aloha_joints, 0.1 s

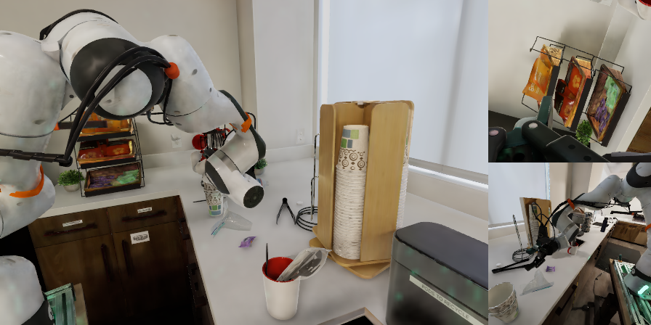R joints -44 37 51 -122 84 116 106, 571 285 254, 14 99 6, 26 2 -96, 89. Camera 138 -563 501, 56 79 -25, 81 -59 -5
[-0.769, 0.637, 0.899, -2.126, 1.463, 2.023, 1.853, 1.00]

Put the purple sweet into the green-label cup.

[-0.748, 0.587, 0.868, -2.085, 1.311, 2.026, 1.754, 1.00]
